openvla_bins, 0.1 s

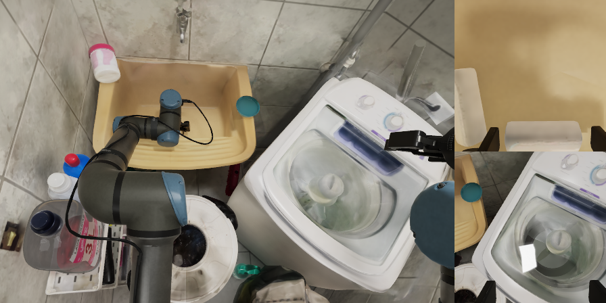R 355 -1 522, -6 3 100, 97 24 5, 88. L -248 -90 1221, -15 29 94, 99 3 15, 88. Camera 1721, 15 -42 -89

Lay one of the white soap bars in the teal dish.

128 128 128 128 128 128 255 128 128 128 128 128 128 254
